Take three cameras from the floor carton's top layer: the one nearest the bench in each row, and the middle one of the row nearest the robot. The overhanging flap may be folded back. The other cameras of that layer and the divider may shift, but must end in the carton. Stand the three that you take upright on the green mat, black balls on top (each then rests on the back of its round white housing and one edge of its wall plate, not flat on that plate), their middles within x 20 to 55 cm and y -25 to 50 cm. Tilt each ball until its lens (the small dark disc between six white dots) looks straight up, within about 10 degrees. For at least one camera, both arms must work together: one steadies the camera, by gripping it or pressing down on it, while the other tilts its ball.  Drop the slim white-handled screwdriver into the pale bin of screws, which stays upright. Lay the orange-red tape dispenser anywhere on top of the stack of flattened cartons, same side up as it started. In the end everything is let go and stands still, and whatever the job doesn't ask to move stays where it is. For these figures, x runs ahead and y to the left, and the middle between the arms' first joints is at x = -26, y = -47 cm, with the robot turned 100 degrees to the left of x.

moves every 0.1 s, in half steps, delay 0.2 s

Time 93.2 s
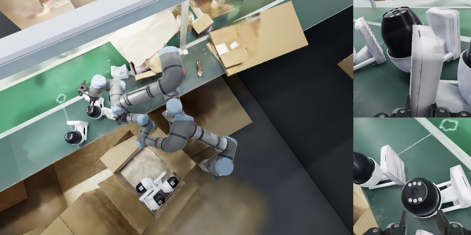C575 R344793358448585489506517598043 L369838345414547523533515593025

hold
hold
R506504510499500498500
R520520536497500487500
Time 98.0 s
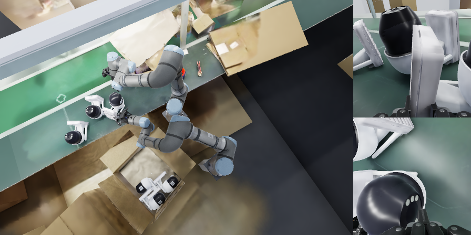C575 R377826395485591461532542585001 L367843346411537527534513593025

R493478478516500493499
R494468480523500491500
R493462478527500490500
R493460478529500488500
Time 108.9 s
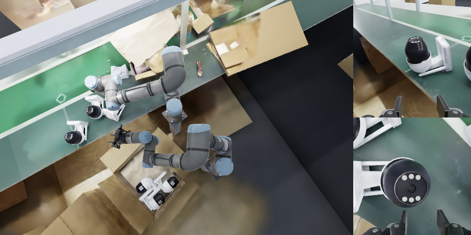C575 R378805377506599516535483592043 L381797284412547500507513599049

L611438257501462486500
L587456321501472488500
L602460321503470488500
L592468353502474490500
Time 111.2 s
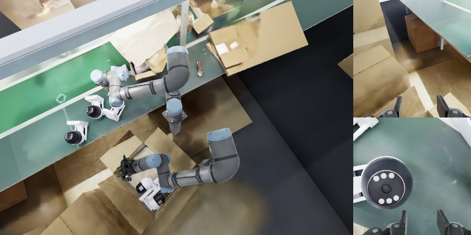C575 R389809389506599509561489579043 L403785237420555478481513597049

R674566607480620516500
R693572595478630515500
R722584585473650518500
R680568563478622515500
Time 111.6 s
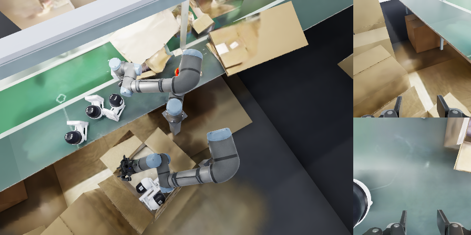C575 R409817404502600498592499540043 L403785237420555478481513597049

R691572545475630517500
R693576525474634516500
R703582509471646518500
R704586490471650520500
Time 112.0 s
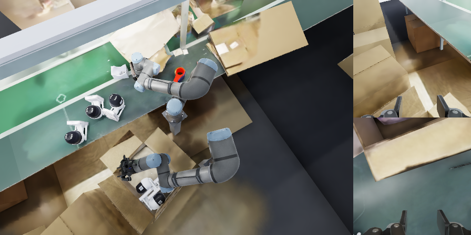C575 R433826412491599490598507484043 L403785237420555478481513597049

R691584473470646522500
R667578461473636520500
R638568456475618519500
R607556457479596518500
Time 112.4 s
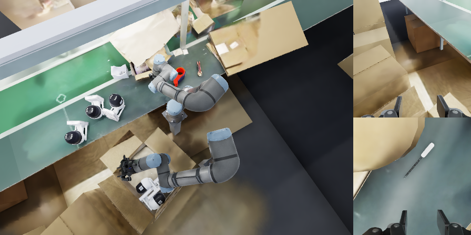C575 R458836411476596488570509429043 L403785237420555478481513597049

R574540466485570513500
R547526476490544508500
R526514486495526505500
R512508493497514503500
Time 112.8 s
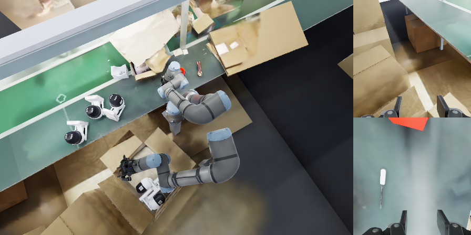C575 R470842407466594491538505408043 L403785237420555478481513597049

R505504495498506501500
R502502499
hold
R498500510498504501500
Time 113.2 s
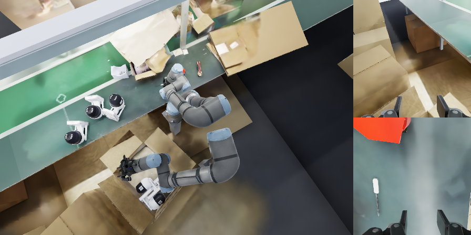C575 R471843406464593492533505406043 L403785237420555478481513597049

R491498539497516503500
R482498578495528505500
R479504614492540508500
R480512629489546510500
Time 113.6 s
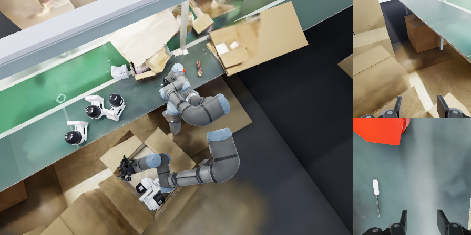C575 R471843408463593492529504404043 L403785237420555478481513597049

R487518618492540508500
R492516586494530507500
R495512554497518503500
R497506530500510502500
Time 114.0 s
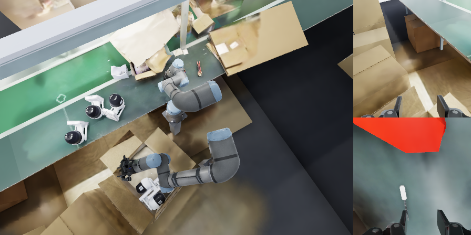C575 R469844422459591495512500401043 L403785237420555478481513597049

R498502516
R498500508
R499498506
hold
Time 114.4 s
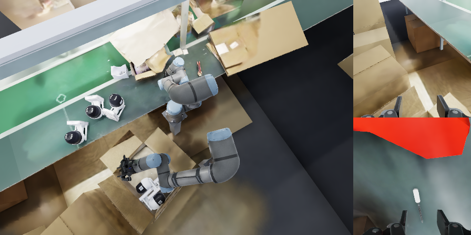C575 R469845425458591497508500400043 L403785237420555478481513597049

hold
hold
hold
hold
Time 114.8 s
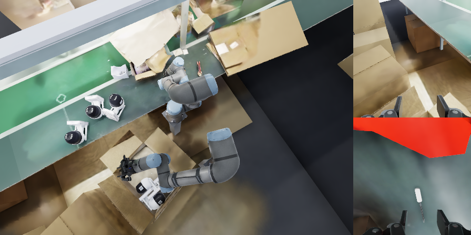C575 R468845426458591497507500400043 L403785237420555478481513597049

hold
R496512499498500500481
R492522498500500500481
R488532499500500500481
R486538499
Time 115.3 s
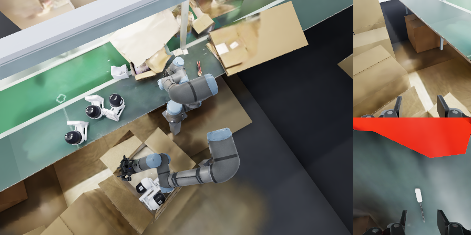C575 R468845426458591497508500400043 L403785237420555478481513597049

R484542498500500500494
R484540500
R488534499
R488532499
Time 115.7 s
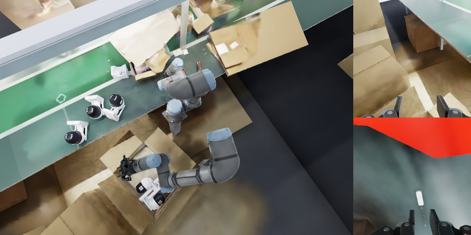C575 R466850426458591497508501400024 L403785237420555478481513597049

R490530500
R490526498
R490526498
R490524498
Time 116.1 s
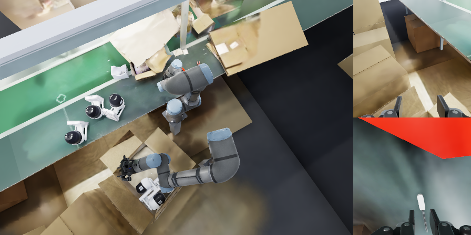C575 R465853426458591497508501400024 L403785237420555478481513597049

R492518498
R492518498
R494516499
R495514497
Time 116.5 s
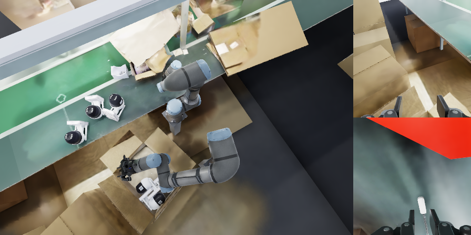C575 R464856426458591497508501400024 L403785237420555478481513597049

R497514497
R497512497
R497512497
R499510498
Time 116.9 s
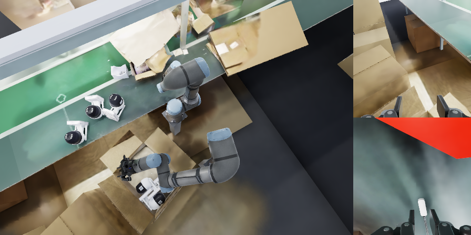C575 R463857426458591497508501400024 L403785237420555478481513597049

R499508498
R500508498
R500506498498500500477
R500504498498500500477
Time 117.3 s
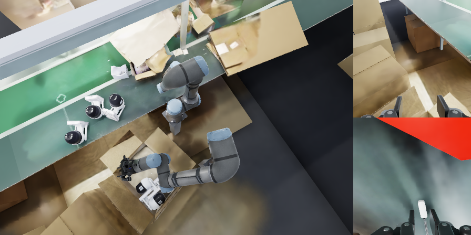C575 R463858426458591497508501400024 L403785237420555478481513597049

R500502498498500500477
hold
R500500500500500500491
R500500500500500500493
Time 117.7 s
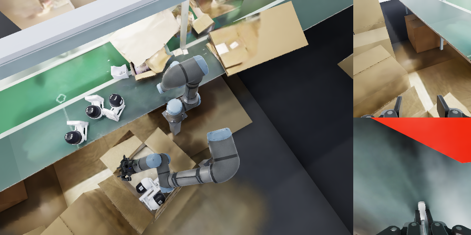C575 R463859426458591497508500400008 L403785237420555478481513597049

R502488500500500500493
R502476500500500500493
R504474501
R502476500
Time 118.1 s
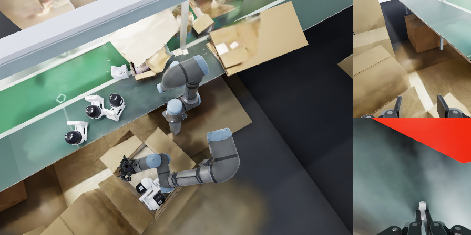C575 R463858426458591496508500400008 L403785237420555478481513597049

R502484500
R500490500
R500494500
hold
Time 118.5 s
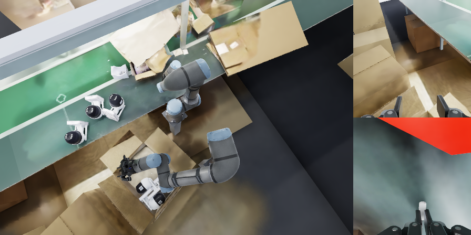C575 R463856426458591496508499400008 L403785237420555478481513597049

hold
hold
hold
hold
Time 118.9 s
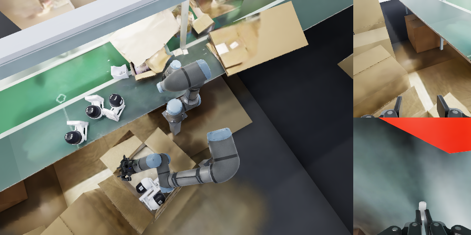C575 R463855426458591497508500400008 L403785237420555478481513597049

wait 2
R500496498
R501480486
R503456470
R506434450
R511420429
R516414413
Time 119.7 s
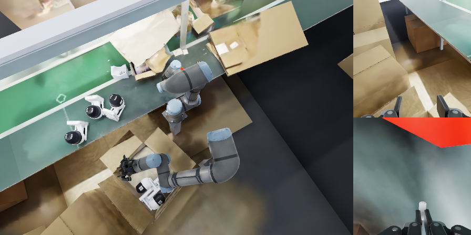C575 R463852424458591497508500400008 L403785237420555478481513597049

R522418405
R527430404
R527444412
R523462429
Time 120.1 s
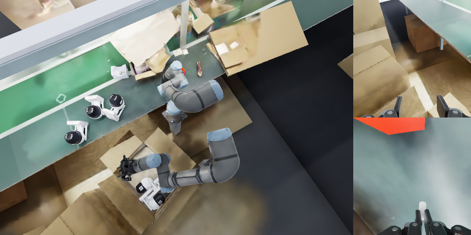C575 R465841414458591497508500400008 L403785237420555478481513597049

R515478452
R511490472
R506496485
R504500491
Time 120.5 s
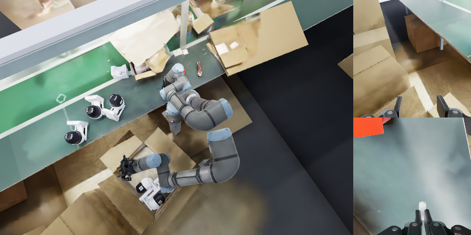C575 R468837406458591497508500400008 L403785237420555478481513597049

R503502495
R503502497
hold
hold
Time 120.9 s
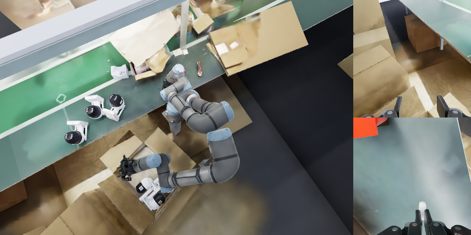C575 R468836405458591497508500400008 L403785237420555478481513597049

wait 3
R490492508
R466470529499500496493
R429438559496498491493
R378404588495498485493
R326382609494496480493
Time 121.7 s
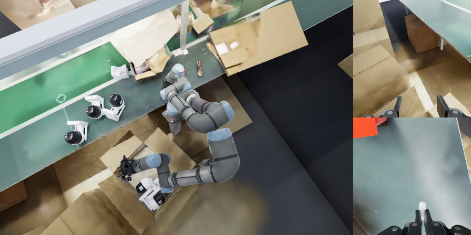C575 R466835407459591496508499400008 L403785237420555478481513597049

R350402588496498483493
R315398588496496481493
R288402579499498479493
R326424560500498484493
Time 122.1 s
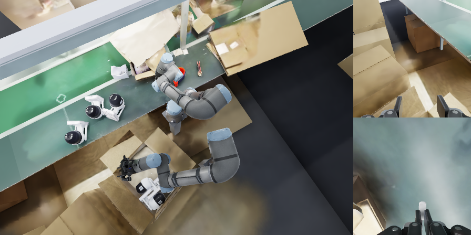C575 R449822419466594494509496400008 L403785237420555478481513597049

R310426550500498484493
R319438535501498486493
R344450525503498488493
R385466516502498492493
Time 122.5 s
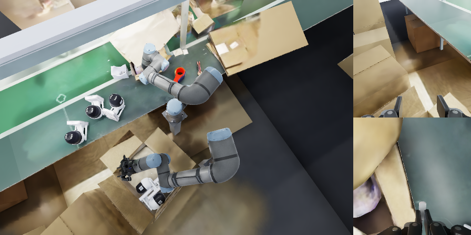C575 R426813426474596493510495401008 L403785237420555478481513597049

R426478507
R460488503
R479494501
R490496500
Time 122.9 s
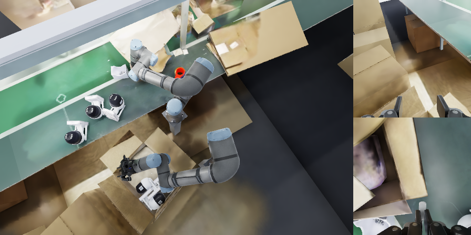C575 R413809428477597493510496401008 L403785237420555478481513597049

R494498501
R496498499
hold
hold
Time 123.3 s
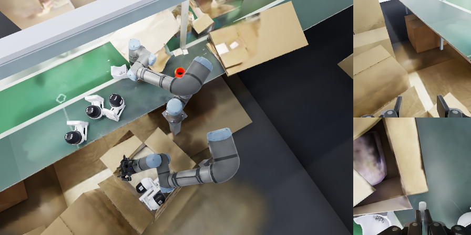C575 R412809428477597493510496401008 L403785237420555478481513597049

R490500508
R463504528501500494493
R421514557503500488493
R375530588506498483493
R337552609507496477493
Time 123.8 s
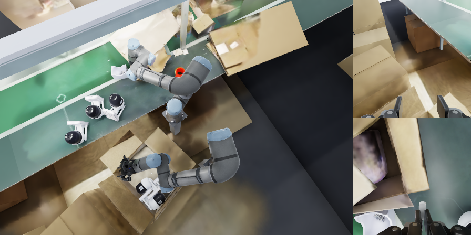C575 R409809430478597494510496401008 L403785237420555478481513597049

R311574622508496475493
R307592621508496475493
R325600607507496477493
R361588582506496483493
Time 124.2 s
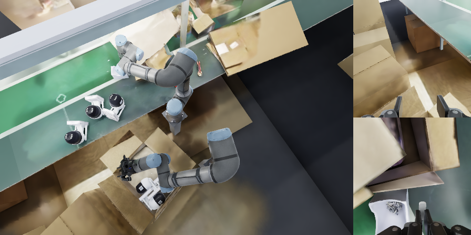C575 R390814443487599496511498401008 L403785237420555478481513597049

R407564554505496489493
R448540531504498493493
R474522516
R488512507
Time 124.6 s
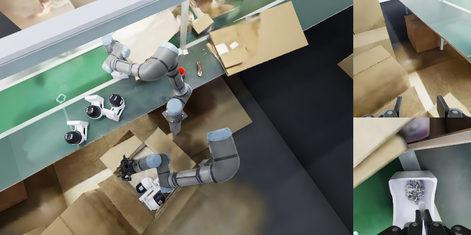C575 R374824452494600499513500401008 L403785237420555478481513597049

R495506503
R500504502
hold
hold
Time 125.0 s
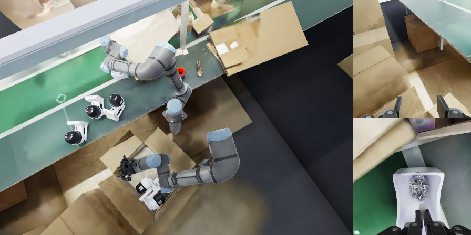C575 R372825453495600500513500401008 L403785237420555478481513597049

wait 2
R506510499500496500493
R512520501500492500493
R512520501500492500493
R512526501500492500493
R510530500500494500493
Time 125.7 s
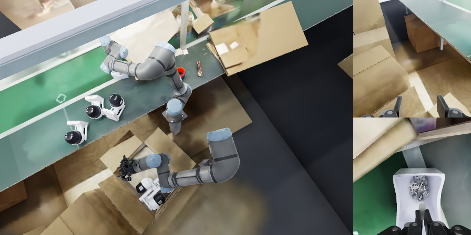C575 R373827453495600500515500401008 L403785237420555478481513597049

R508528500
R506528499
R504528501
R504528501
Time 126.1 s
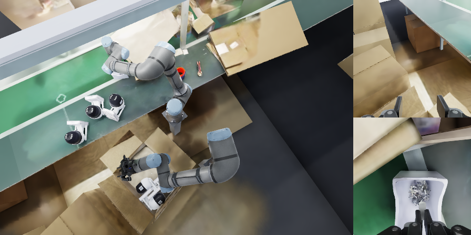C575 R374830454495600500517500401008 L403785237420555478481513597049

R502524500
R502524500
R502522500
R502522500
